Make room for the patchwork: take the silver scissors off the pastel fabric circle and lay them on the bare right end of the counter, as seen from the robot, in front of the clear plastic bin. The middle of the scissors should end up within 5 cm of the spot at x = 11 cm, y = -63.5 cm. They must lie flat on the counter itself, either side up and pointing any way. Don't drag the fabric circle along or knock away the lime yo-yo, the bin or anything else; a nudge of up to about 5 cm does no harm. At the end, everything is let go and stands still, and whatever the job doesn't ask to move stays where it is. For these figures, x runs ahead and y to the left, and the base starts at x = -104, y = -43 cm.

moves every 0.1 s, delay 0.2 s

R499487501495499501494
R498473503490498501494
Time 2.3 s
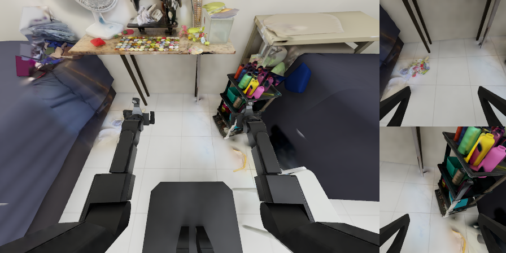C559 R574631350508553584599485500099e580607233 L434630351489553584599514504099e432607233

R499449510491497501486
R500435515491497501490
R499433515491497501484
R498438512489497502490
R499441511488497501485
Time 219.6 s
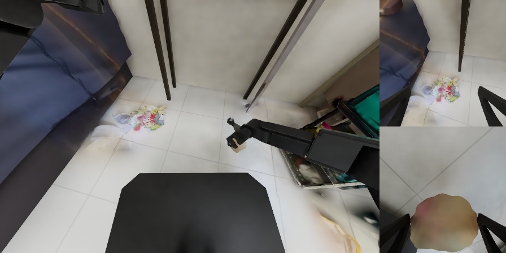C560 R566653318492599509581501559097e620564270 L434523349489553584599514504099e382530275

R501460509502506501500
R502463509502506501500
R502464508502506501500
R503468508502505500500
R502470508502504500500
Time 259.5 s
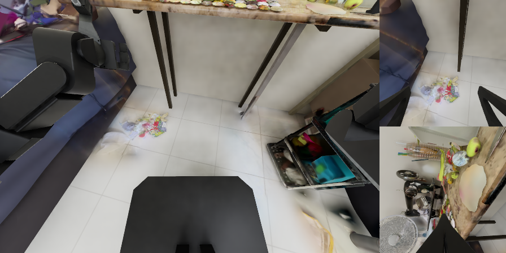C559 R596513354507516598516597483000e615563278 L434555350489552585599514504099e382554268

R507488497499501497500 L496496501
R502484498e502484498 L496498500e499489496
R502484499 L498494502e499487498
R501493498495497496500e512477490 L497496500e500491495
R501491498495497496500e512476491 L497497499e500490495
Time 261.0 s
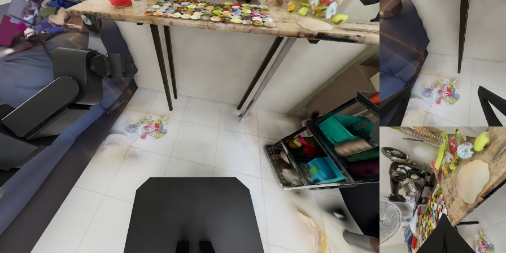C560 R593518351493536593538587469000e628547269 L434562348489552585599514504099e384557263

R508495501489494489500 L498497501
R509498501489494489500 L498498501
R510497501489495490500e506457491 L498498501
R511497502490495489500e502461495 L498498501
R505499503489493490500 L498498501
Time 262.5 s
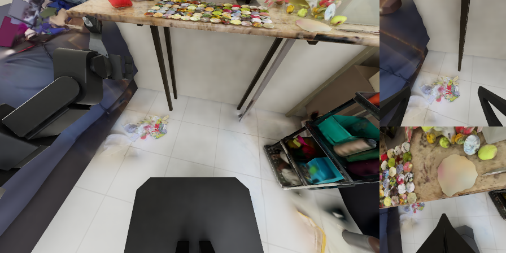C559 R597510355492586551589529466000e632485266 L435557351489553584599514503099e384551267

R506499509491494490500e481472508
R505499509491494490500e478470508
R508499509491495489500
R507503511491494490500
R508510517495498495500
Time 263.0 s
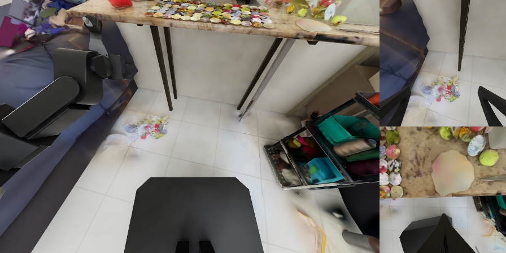C559 R597513358501594534597507477000e624475270 L435557351489553584599514503099e384551267

R509513520e484492512
R508517517e487494510
R508508508499502497500
R504500509
R503505509
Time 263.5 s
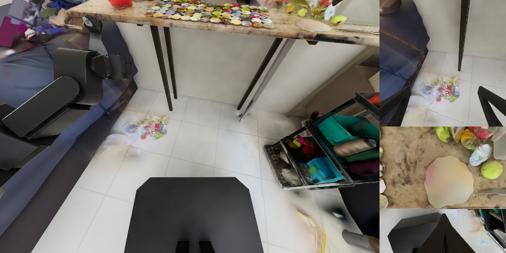C559 R600519364506596527598499480000e618472277 L435557351489553584599514503099e384551267

R502507509
R501509507
R501507507
R501505507e493499505
R500506507e493499505
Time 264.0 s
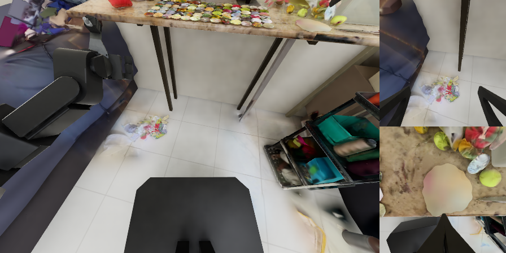C559 R602521368507596528598499480000e617473278 L435557351489553584599514503099e384551267

R501505505
R501501504
R501502502
R500503501
R499503501
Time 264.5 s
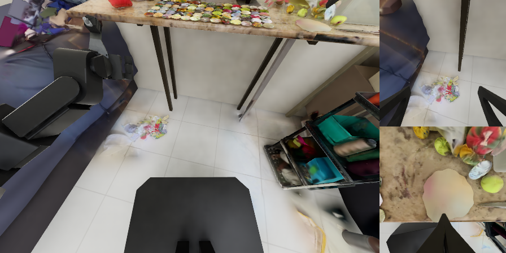C559 R602522370506595529598500480000e615472280 L435557351489553584599514503099e384551267

R499503501
R500502500
hold
hold
hold
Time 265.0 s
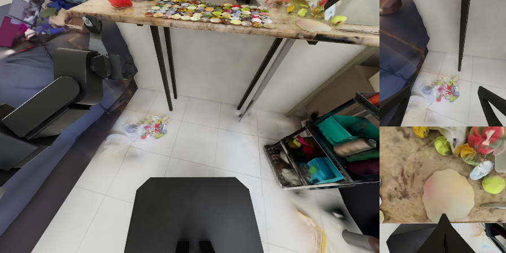C559 R602523370506596529598499480000e615473280 L435557351489553584599514503099e384551267

R502502501
R503504503
R504506504
R503504503
R502503503
R501504503
R501505503
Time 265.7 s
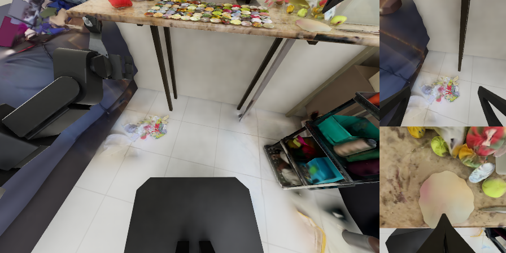C559 R603525371506596528598499480000e615474281 L435557351489553584599514503099e384551267

R500504502
R500504502
R500504502
R500506502
R500504502
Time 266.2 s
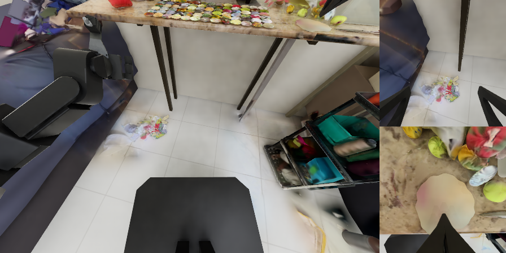C559 R604528372507596529598499480000e615475282 L435557351489553584599514503099e384551267

R500504501
R500504501
R499506500500501501500
R500505500
R499503500
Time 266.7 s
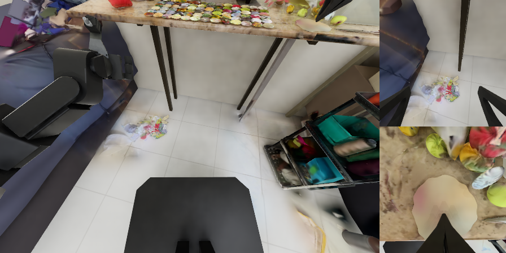C559 R604531373507596529598499480000e615477283 L435557351489553584599514503099e384551267

R499501500
R499501499
hold
R500501499
hold
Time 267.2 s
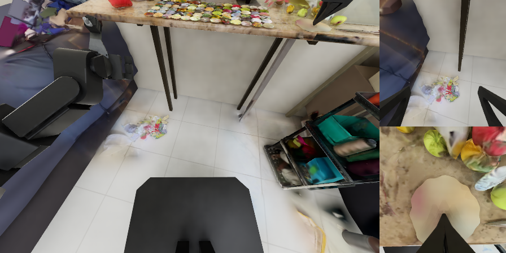C559 R605533373507596528598499479000e615478284 L435557351489553584599514503099e384551267

R499501499
R499501499
hold
R499501499
R499501499
R499502498
R499503498
R499503498
R498503498
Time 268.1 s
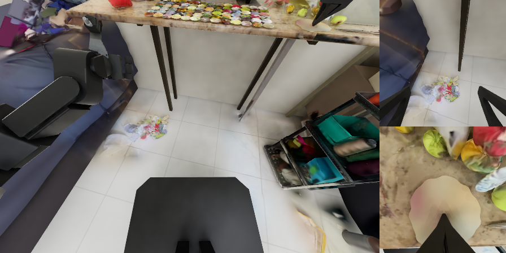C559 R605533374507596529598499479000e615478284 L435557351489553584599514503099e384551267

R498504498
R498504498
R500500500500500500500
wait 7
R500501498
R499501497
R497501495
R496500493
R496499492
R496499491
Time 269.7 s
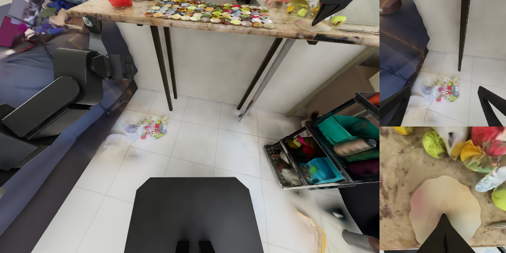C559 R604534374507595530597500478000e615478284 L435557351489553584599514503099e384551267

R497499492
R497499492
R498499494
R499499495
R500499496
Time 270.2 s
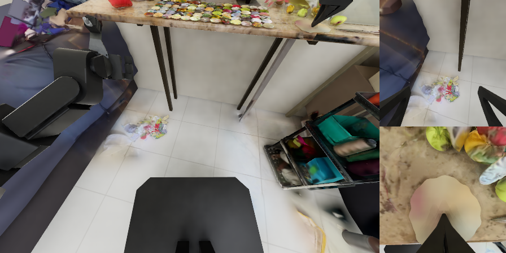C559 R603534372507595530598500478000e616478282 L435557351489553584599514503099e384551267

R500499496
R500499497
R500499497
R500499497
R500499497
R500499497
R501499497
R500499495
R499499494
R498499493
R498499492
R498499492
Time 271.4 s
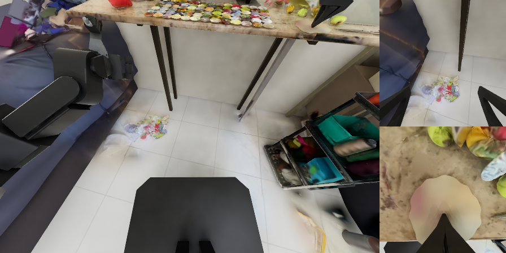C559 R602534370507595530598500478000e617478281 L435557351489553584599514503099e384551267

R498499492
R498499493
R498499493
R498499494
R499499494
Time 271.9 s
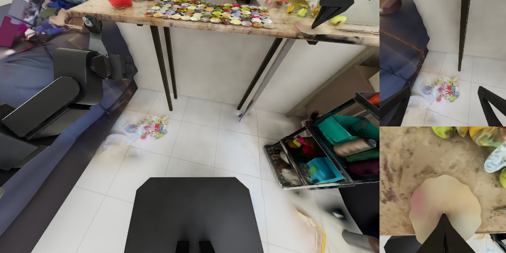C559 R601534368507595530598500478000e618477280 L435557351489553584599514503099e384551267

R500498496
R500496497
R501491497
R501487498e502497497
R501480498501500499520
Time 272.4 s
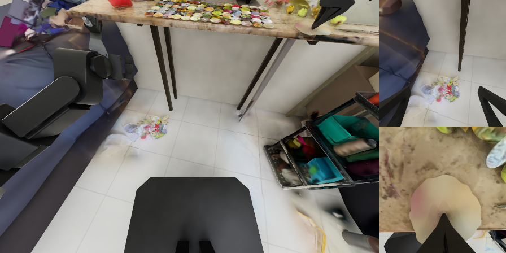C559 R600533367507595529598500479000e619477279 L435557351489553584599514503099e384551267

R500472499502500500520
R500466497503500500536
R500459497504500500523
R500471498503500500512
R501483501503500499500
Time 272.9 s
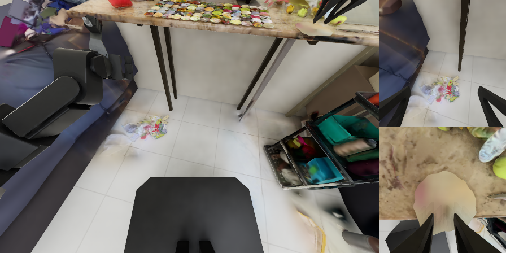C559 R600527364507596526598499479034e619475278 L435557351489553584599514503099e384551267

R501490501
R501491501
R500490501
R500490501
R500491501
R500493501
R500497500
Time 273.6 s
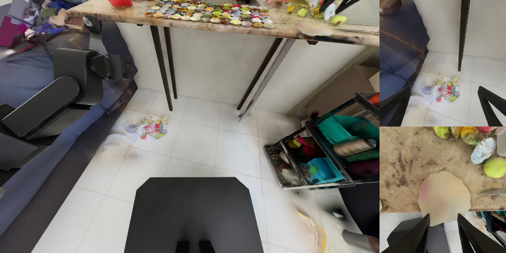C559 R600523364507596528598499479040e619473276 L435557351489553584599514503099e384551267

R500497500
R500497500
hold
hold
hold
R499497497503503503500
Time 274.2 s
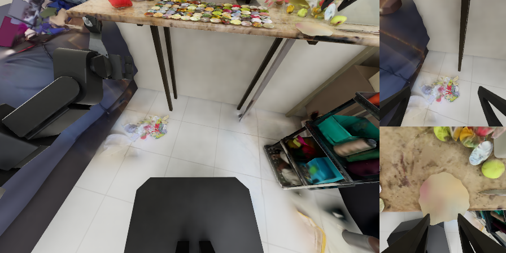C559 R600522364507596529598499479040e619473275 L435557351489553584599514503099e384551267

R498494493506505505500
R496493487509506509500
R495491485511507512500
R494493484511506512500
R493495485511507511500
R492499485510507511500
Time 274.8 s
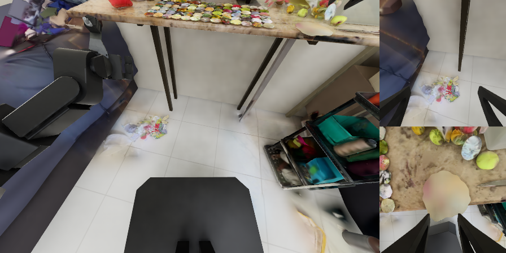C559 R600518360501590543593514468040e626476269 L435557351489553584599514503099e384551267

R491504485509506511500
R493507486508506512500
R494505487509506512500
R496505489509507511500e516540492
R495506489509507510500e514544495
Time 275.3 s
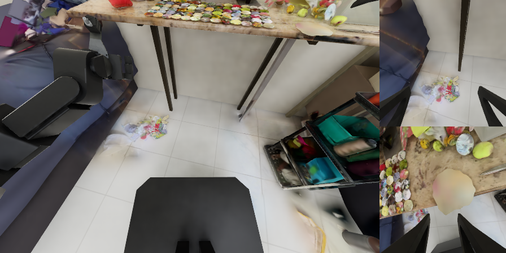C559 R598515355493578562582539460040e635486261 L435557351489553584599514503099e384551267

R493508491510506511496
R493506489510506512500
R499506490510508511500
R494510492510506512500
R489507494511505512500
